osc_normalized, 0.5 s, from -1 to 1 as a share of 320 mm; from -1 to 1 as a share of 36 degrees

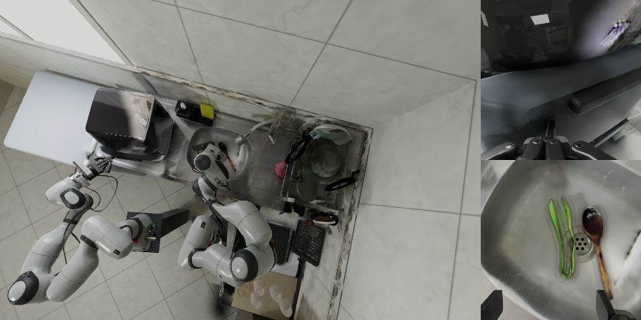R 427 -211 290, 19 7 -98, 31 -95 -1, 89. L 406 352 309, 71 -59 -38, -65 -76 -1, 0. Camera 252 -401 1514, 15 1 -99, 6 -100 0

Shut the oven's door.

[0.000, -0.001, 0.000, 0.000, 0.000, 0.000, -0.99, 0.037, -0.002, -0.001, -0.008, 0.000, -0.001, 1.00]
